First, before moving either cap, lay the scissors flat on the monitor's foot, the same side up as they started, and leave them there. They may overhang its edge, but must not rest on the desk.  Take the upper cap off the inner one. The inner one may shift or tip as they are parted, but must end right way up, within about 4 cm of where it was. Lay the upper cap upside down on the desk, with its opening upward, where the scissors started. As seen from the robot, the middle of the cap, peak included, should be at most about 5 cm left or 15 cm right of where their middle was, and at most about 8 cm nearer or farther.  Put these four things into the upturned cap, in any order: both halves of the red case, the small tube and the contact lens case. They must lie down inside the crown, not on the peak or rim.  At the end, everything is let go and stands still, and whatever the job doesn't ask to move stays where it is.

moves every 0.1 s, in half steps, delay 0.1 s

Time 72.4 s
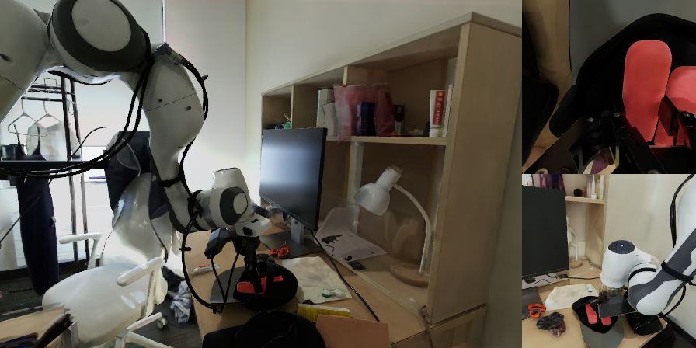C509 R499610418527596501494500600037e428465361

R518508524503498485490
R517500520502498491514
R522494515501498494511
R522494515501498496511
R518494516501498496505
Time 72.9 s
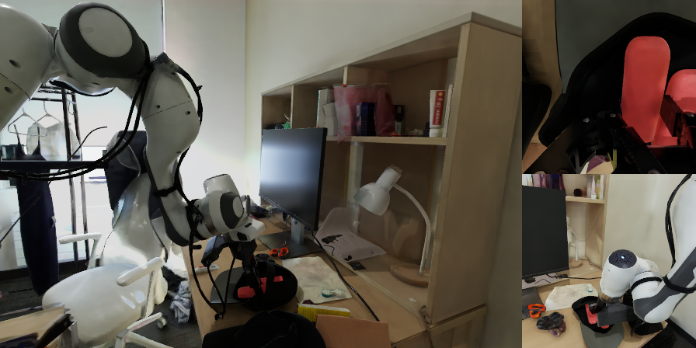C509 R500612419534594502494501600046e425467368

R517496519
R514498515
R509502510
R503504505
R502504500
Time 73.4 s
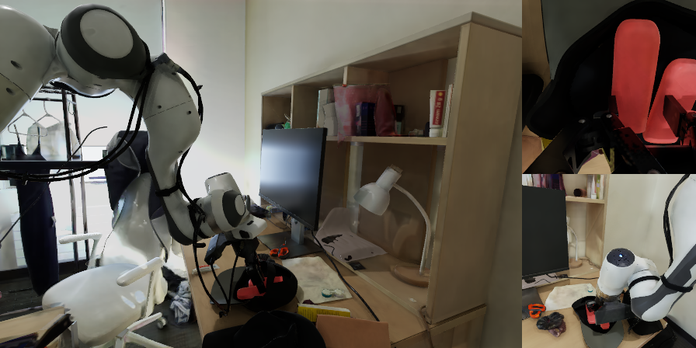C509 R502611421536593503493500600048e425467368

hold
R499504496
R499504496
R497504497
R497502497
R498502499
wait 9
R493478498
R487454497
R479414497
R468376497
R446356507500494502500
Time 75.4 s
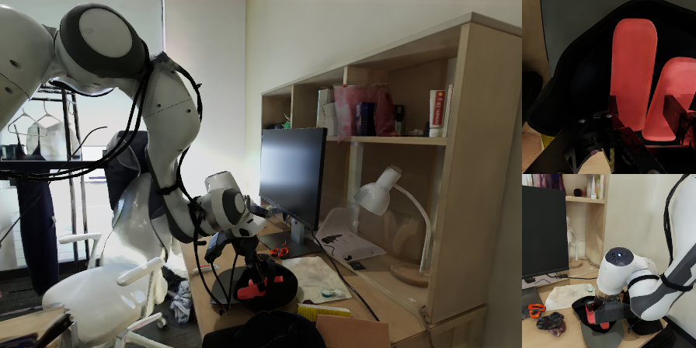C509 R501609422536593502493501600048e423466367

R423350513500484502500
R386388532501468504500
R357428547499454506500
R339462558498444507500
R335480567497440505500
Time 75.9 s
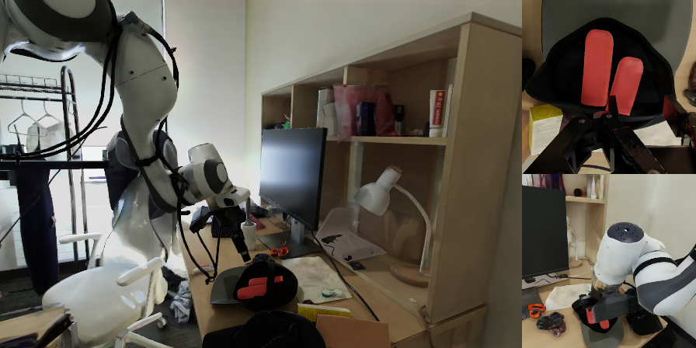C509 R486591431535593507479500598048e414454359

R339486574500438502500
R346484578502436500500
R360498583502436500500
R369512589502438500500
R418546586502454500500
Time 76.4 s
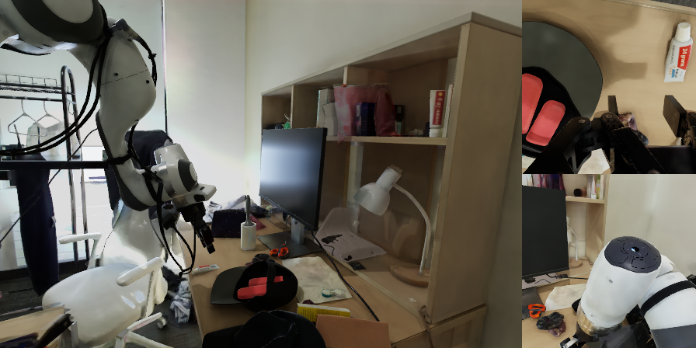C509 R455593446528594517446501584048e408454361

R462580581504468499500
R502584569504480499500
R525578560504488499500
R526546547506494499500
R522516538506496499500
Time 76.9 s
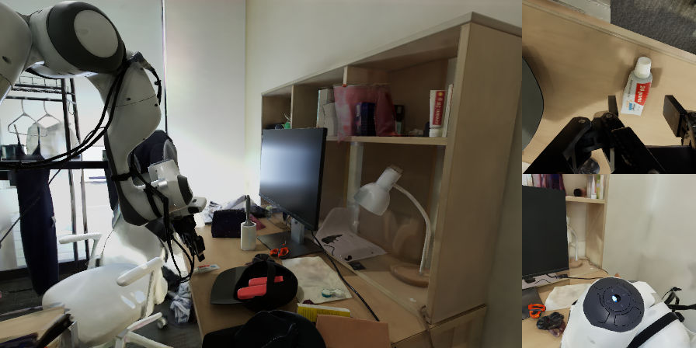C509 R447607455524595520433502574048e410461371

R513492530508496498500
R510480524508496498500
R507478519508496498500
R508480515506498499500
R507482511
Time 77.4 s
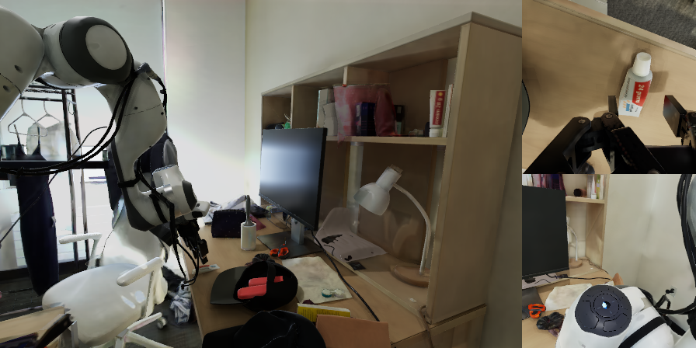C509 R448610458524595522432500573048e411465375

R503486505
R500490502
R500492498
R499494496
R499496494
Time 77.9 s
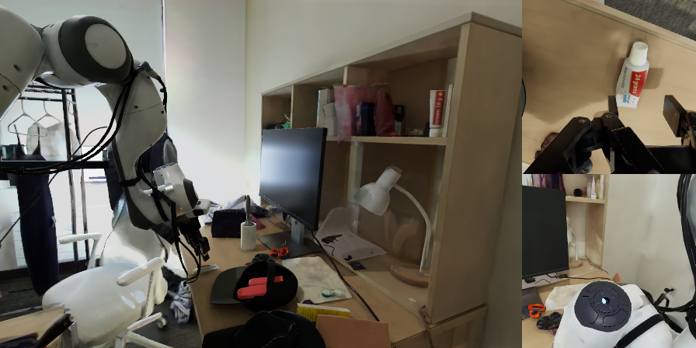C509 R449608460524594523432499573048e411465374

R499498494
R498500492
R498502492
R499502494
R499500496
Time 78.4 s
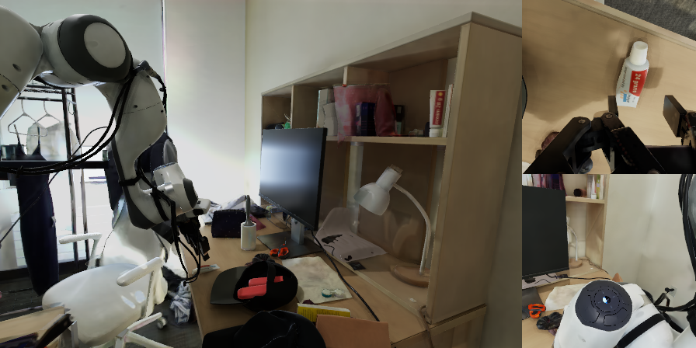C509 R449608460524594523432499573048e411465374

hold
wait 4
R500518498500506500500
R499536496500512498500
R497550497500512500500
R495560503500510500500
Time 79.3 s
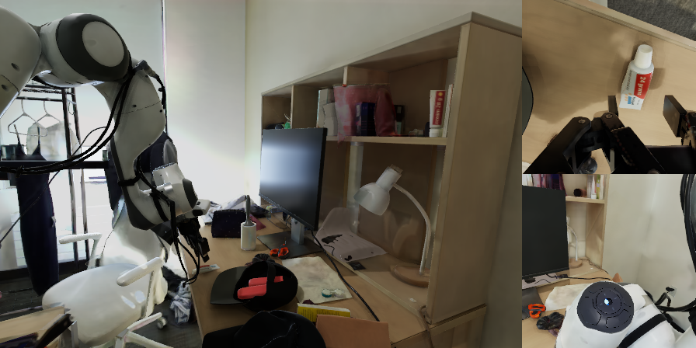C509 R449609458526594522433501575048e410465375

R494560510502506501500
R499554515
R505544519
R505538521
R505528521
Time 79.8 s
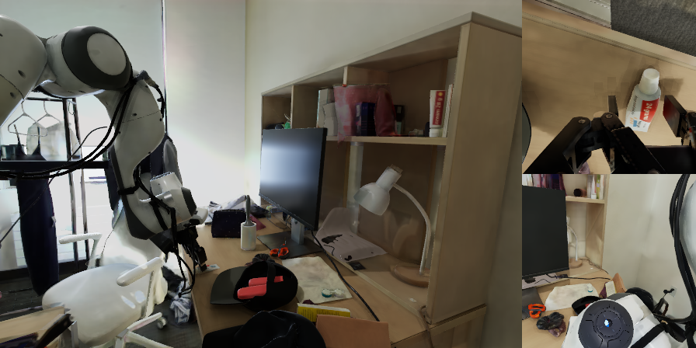C509 R448616456526594520435501576048e408468379

R505522521
R503518520
R503516520
R502514518504502501460
R502516518504502501460
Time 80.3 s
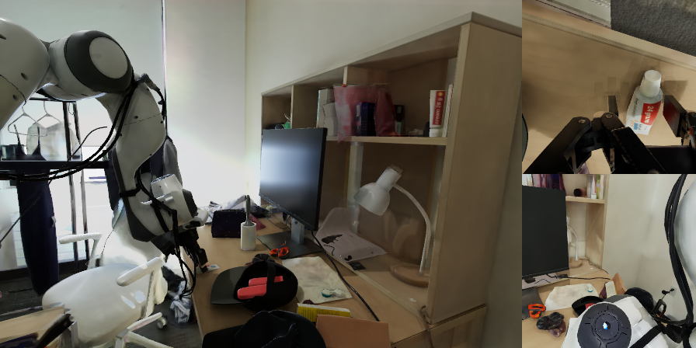C509 R448617457526594520435501576047e409470380

R501514514502502501460
R500512510502502500465
R501508506502500500476
R499504502500500500479
R498504499500500500480
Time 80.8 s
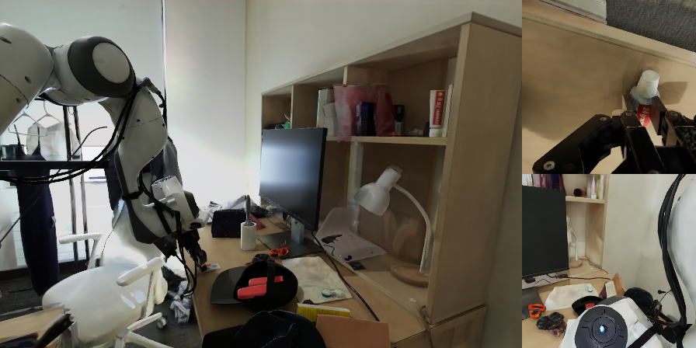C509 R449618459526594522436500577020e409472382

R497504497498500500480
R497504497
R497504497
R497504497
R497504497
R497504497
R497504497
R497504497
R497504497
R497504497
R497504497
R497504497
R497504497
R497504497
R497504497
R497504497
R497504497
R497504497
R499480496
R499454496
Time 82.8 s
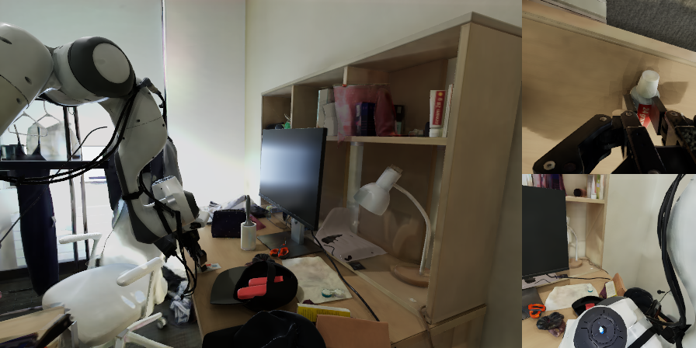C509 R449618459526594522436500577020e409471381

R507418486
R517382477
R541344449500504502490
R559322422499508502490
R581338386497526511490
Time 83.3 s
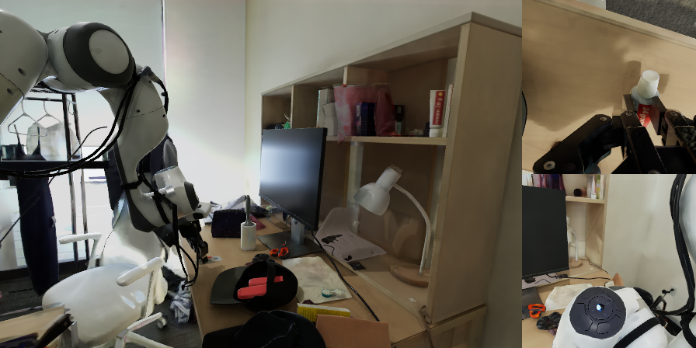C509 R451608459525595521437499578020e412465374

R596364360492542518490
R601404346490556527490
R599436346489564531490
R596456353490568533490
R596466361490570535490
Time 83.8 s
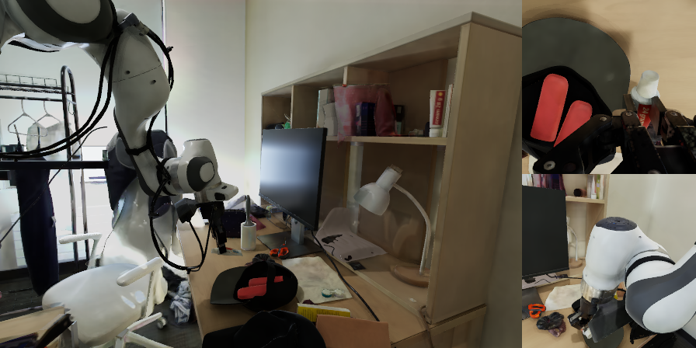C509 R471591437516598509465497594020e416453355

R592482379492566533490
R590496396493562531490
R566534434497542521490
R546572468499524513490
R543578490501504496490
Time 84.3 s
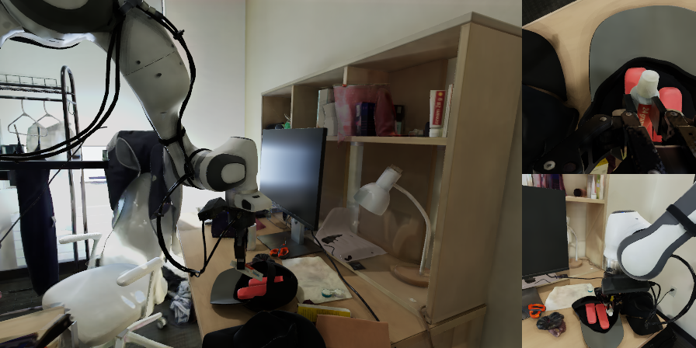C509 R487593415499600500503500600020e423454349

R554568501502492481490
R574544501502484467490
R585522496502480456490
R571510497501486454490
R553508497503492454490
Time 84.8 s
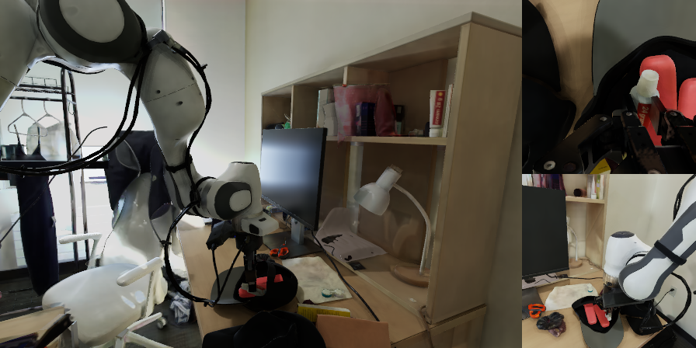C509 R496607413511599500496500600020e429462356

R531508499504496458490
R516508500505498460490
R511496502506500472490e445508561
R507488502504502483490
R509480502504502491514
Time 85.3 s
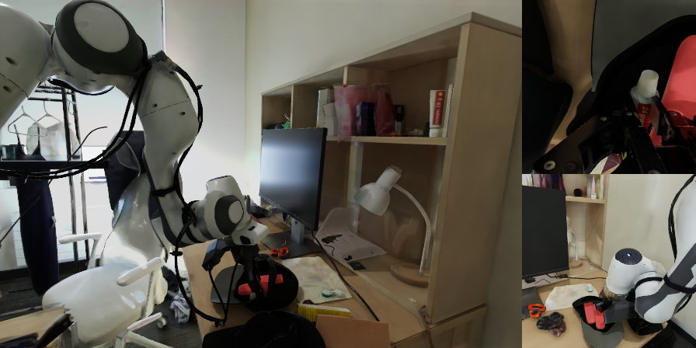C509 R500613413533595500493502600020e424466367

R510480498505502495513
R509480496507502496513
R510478498507502496506
R505480497505502497500
R500484500
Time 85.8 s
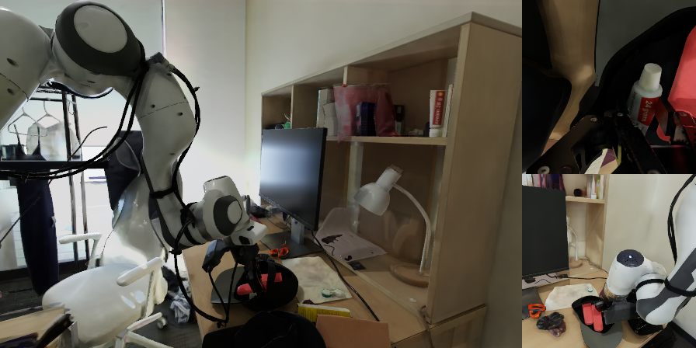C509 R502612413535594502493501600033e422467369

R494486501
R494488501
R496490499
R497494497
R499498496
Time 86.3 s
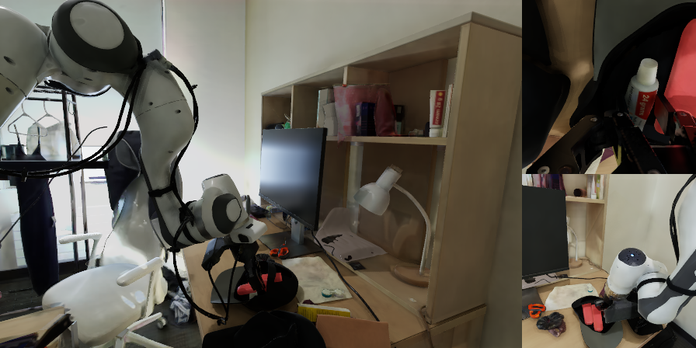C509 R501610414536593503493500600033e421466369

hold
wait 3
R496478499
R491452498
R481412498
R470378497
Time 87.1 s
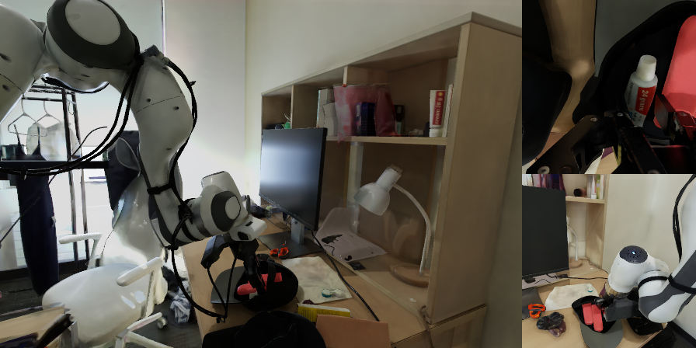C509 R501607414536593503494499600033e420463367

R500372502497498503516
R530380505497498503516
R588424514497500505513
R637468520
R674506530
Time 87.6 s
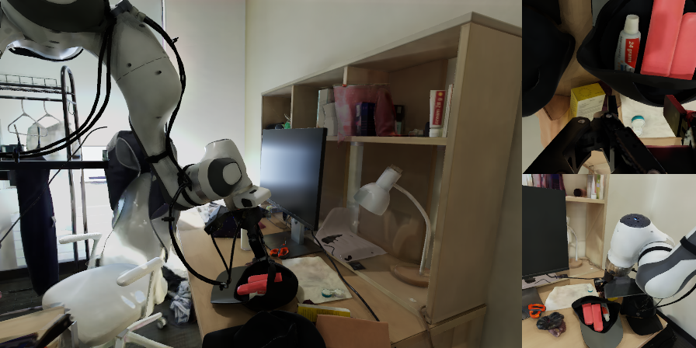C509 R506587415535593502496499600049e416455357

R693530540497500503500
R696560551
R694578560
R666608565
R639632565
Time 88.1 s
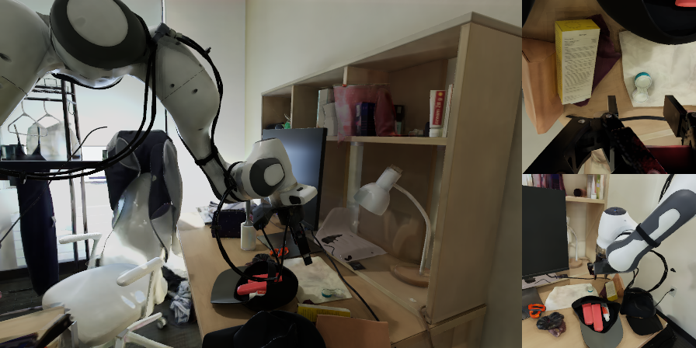C509 R535588418534594501497500600049e431467361

R602628557
R575614548
R554576534
R539542524
R529518516
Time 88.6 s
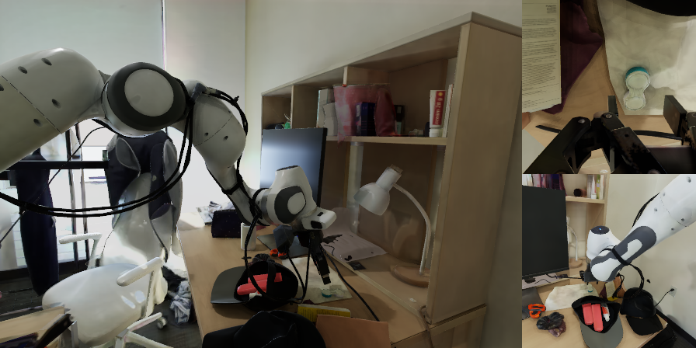C509 R549606425534594501497500600049e443488367

R521508509
R516508506
R512510505
R509512502
R505510503
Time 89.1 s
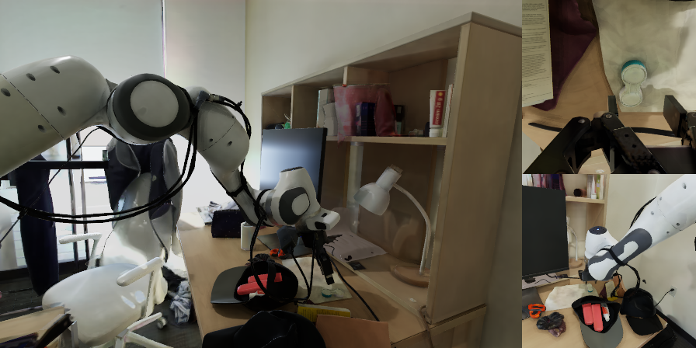C509 R551607427534594501496500600049e444492367

R500504502
hold
R498496500
R498496499
R498496499
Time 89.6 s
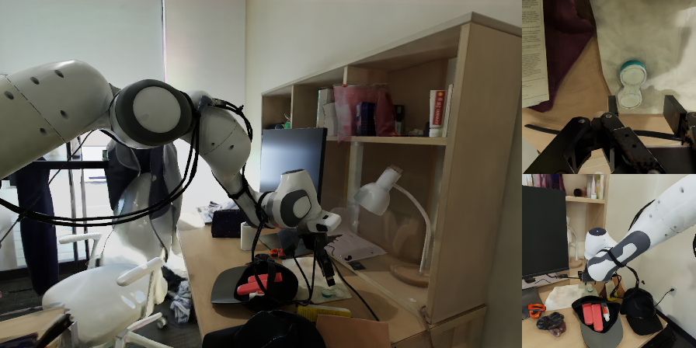C509 R552609427534594501496500600049e445493367

R495498497
R495498497
R495498497
R495498497
R495498497
R495514495501498496500
R494530493502492489500
R495542495502492489500
R497548495500492490500
R501546498500494492500
R506540501500496492500
R510530500500496492500
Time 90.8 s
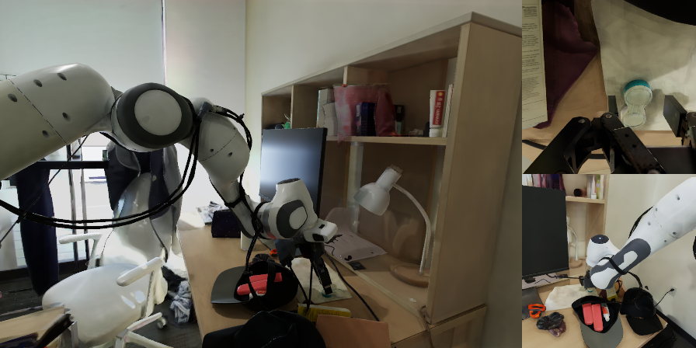C509 R550615426535594503493499600049e445495368

R513522501498498492500
R513514503498498492500
R514508505500498492500
R514506507500498492500
R516504506500498492500
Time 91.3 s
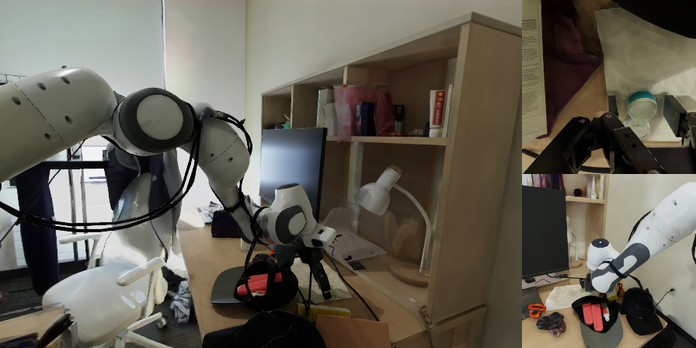C509 R549618426535594503493500600049e445497369

R516506506500498492460
R516506506500498492460
R514506505501498494460
R509506504501500496465
R507504502500502498472
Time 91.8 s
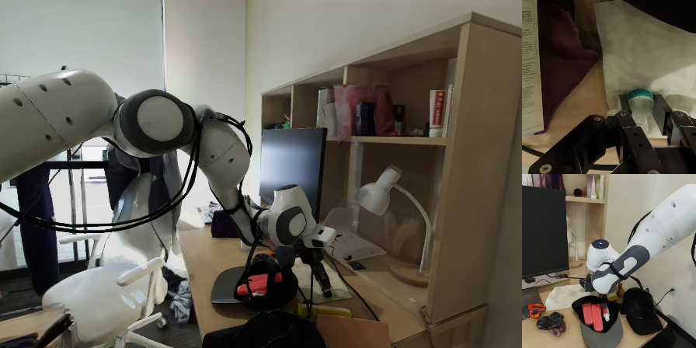C509 R551618426538593503492500600028e445497369

R502504501500502498472
R500504500500500500472
R498504499
R498504499
R498504499
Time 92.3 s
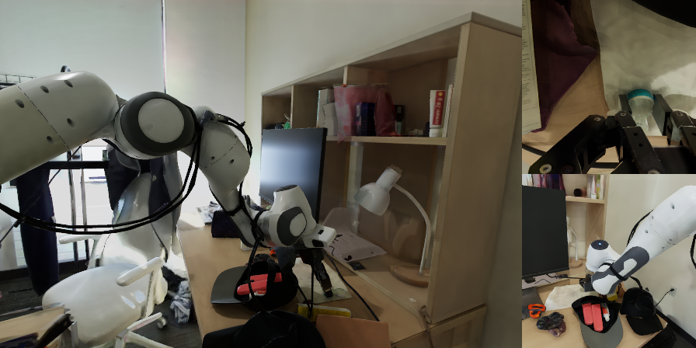C509 R552618426539592503492500600028e445497369

R498504499
R498504499
R498504499
R498504499
R498504499
R498504499
R498504499
R498504499
R498504499
hold
R498502499
hold
R498502499
R498502499
R498480499
R498458499
R493422496
R486388491
R465348482
R441324469
R391338458495502512490
R349362452494502518490
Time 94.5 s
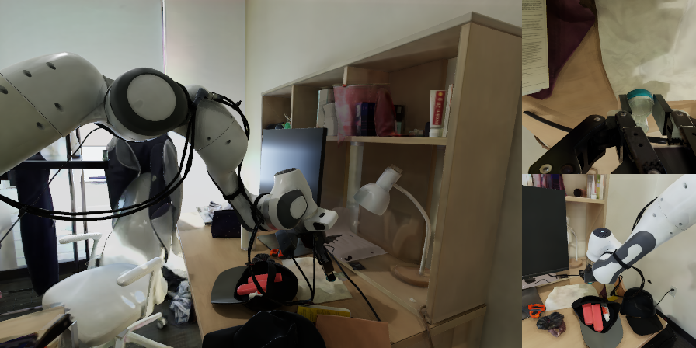C509 R552603427541591505492498600028e442487367

R310406454494502524490
R289442454494504526490
R283466452494506528490
R283476452496508528490
R286476451496510528490
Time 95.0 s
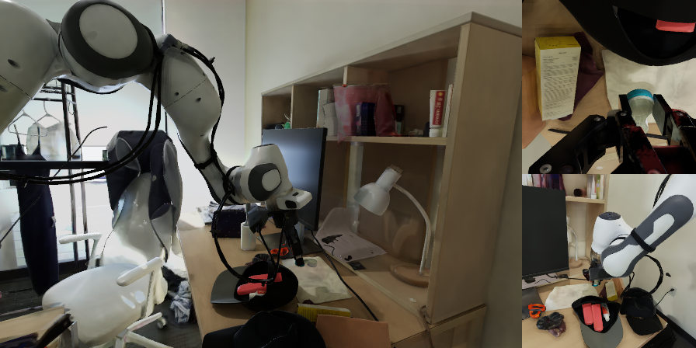C509 R525592423529596503492499600028e430467361

R291474452498510527490
R316494456497510523490
R344514458499510521490
R399542465499508513490
R446564474502508508490
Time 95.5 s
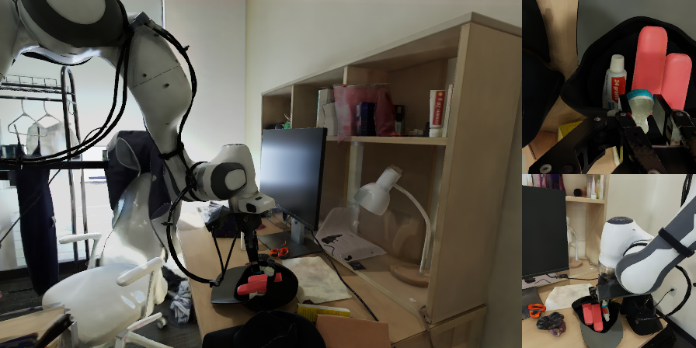C509 R495596419516599500495501600028e421457357

R500554482502504500490
R537544485502500493490
R559526488503498489490
R572512491503494485490
R561506496502494481490
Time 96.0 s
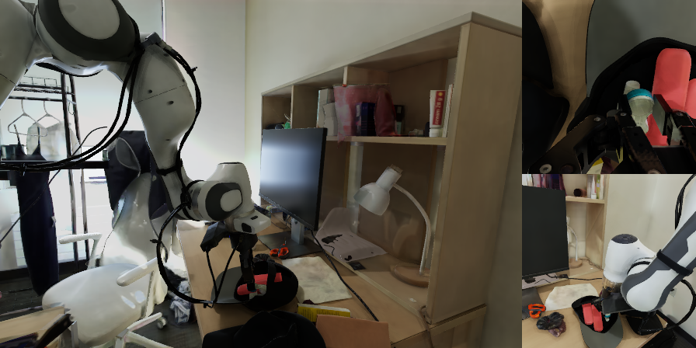C509 R495607415517599501495500600028e424461360

R547508497499496478490
R527504500498498484490
R509498504500500490490
R501494504499502494514
R500494502499502496511
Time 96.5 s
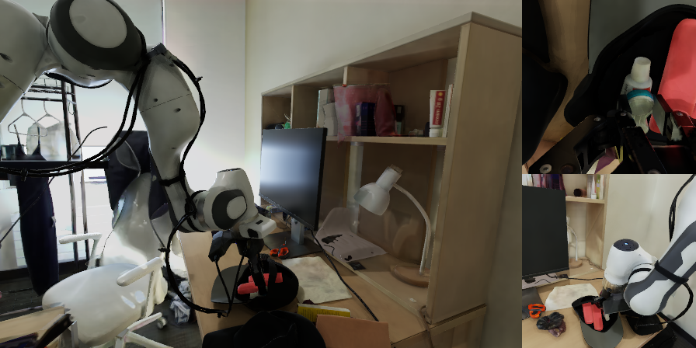C509 R502609415526597502492500600028e425464364

R502494500500502498511
R504494499
R506488499
R504488499
R502490500
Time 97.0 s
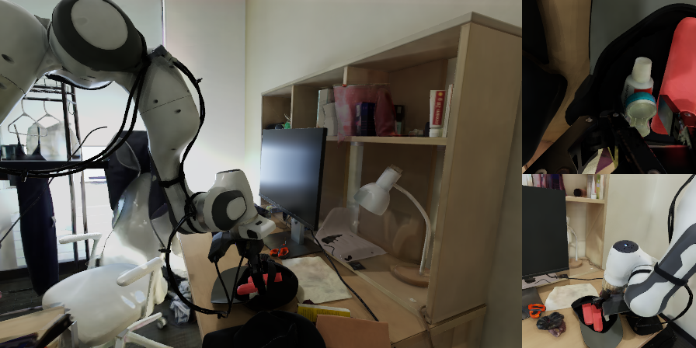C509 R502609415526596502492500600039e425465364

R498492500
R498492499
R498494499
R497494497
R497496497
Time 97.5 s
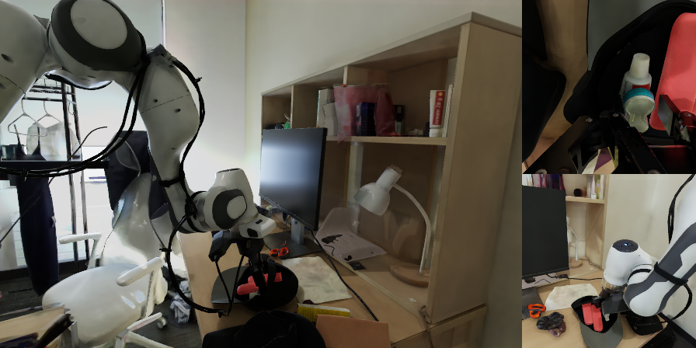C509 R502609415527596502493500600039e425465365

R495498495
R495498495
R495500495
R495500495
R497500497
hold
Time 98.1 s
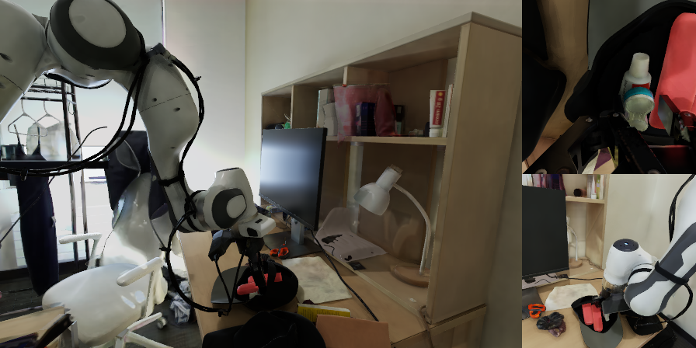C509 R502608415527596502493500600039e424464364

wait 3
R494480499
R489458498
R481422498
R473394498
R467374498500500502540
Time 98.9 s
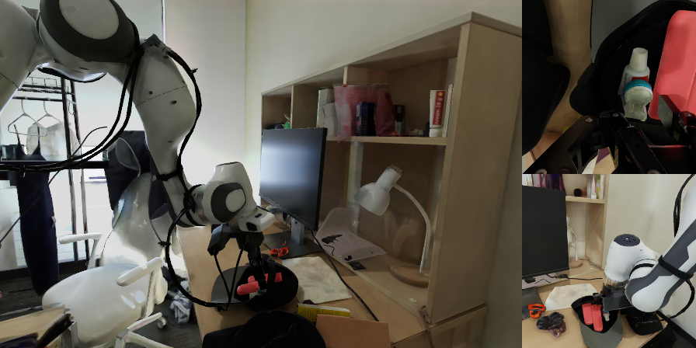C509 R502603415527596502493500600039e422461361

R465366498500498502540
R472366496499498506540
R481370496498498511536
R487394499499498515526
R495418503501498514517
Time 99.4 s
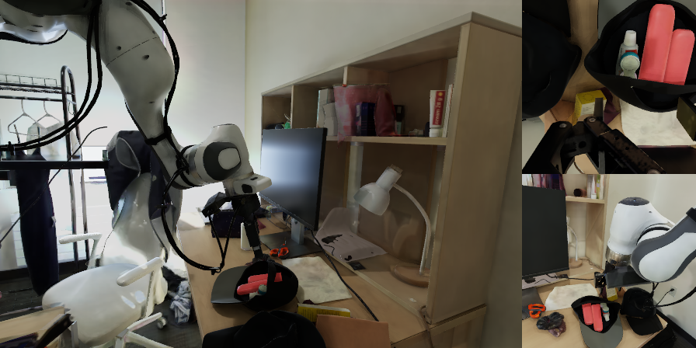C509 R498579414526597500494501600076e412449350

R500454508502498510507
R501484512504496507500
R499502515503496505500
R499508515503498505500
R499508515503498505500
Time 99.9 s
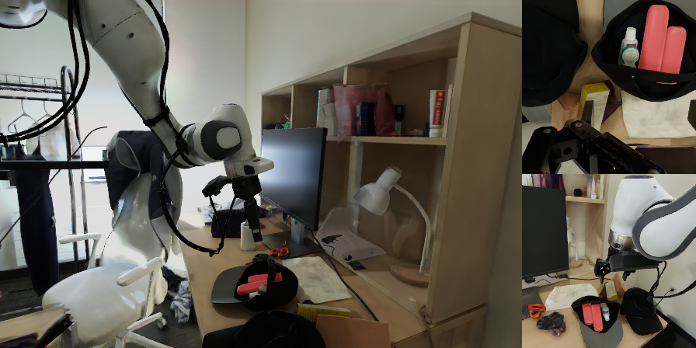C509 R498570413523597500494501600088e409446345

R499508515503498505500
R503508514
R505508511
R508506508
R508504506
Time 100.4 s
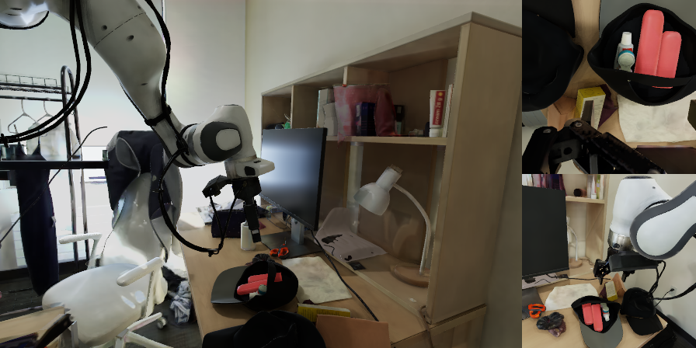C509 R497570414520598502493500600088e409446345

R505500505
hold
hold
hold
hold
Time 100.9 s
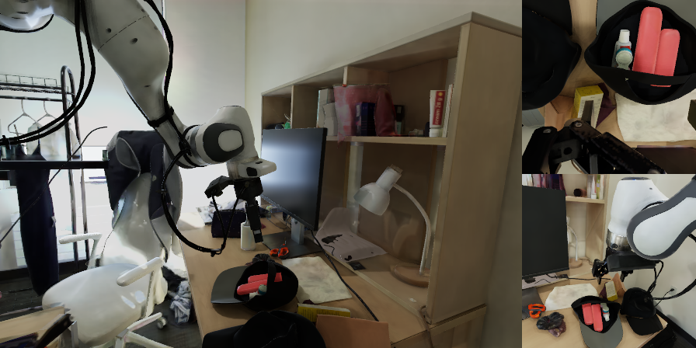C509 R498571415521598502493500600088e410447346

hold
hold
hold
hold
hold
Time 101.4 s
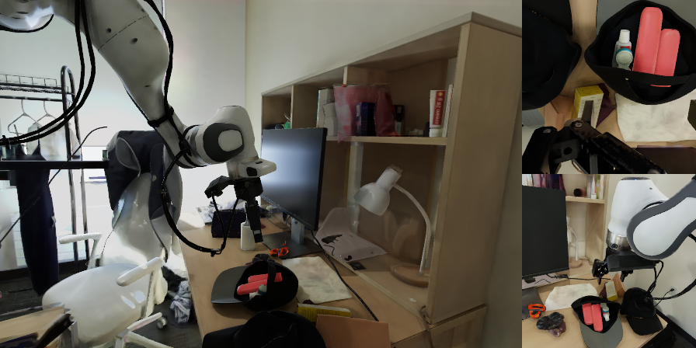C509 R498571415520598502493500600088e410447346

hold
hold
hold
hold
hold
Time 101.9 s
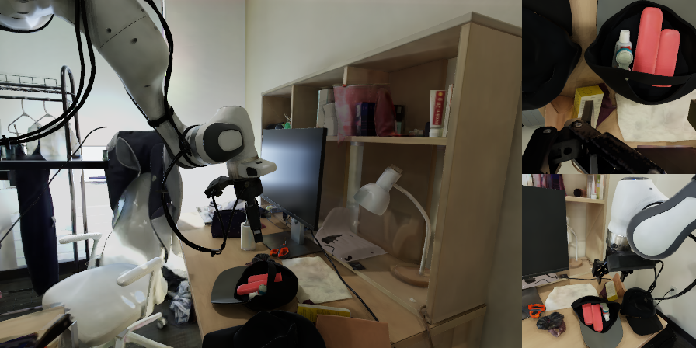C509 R498571415520598502493500600088e410447346

done
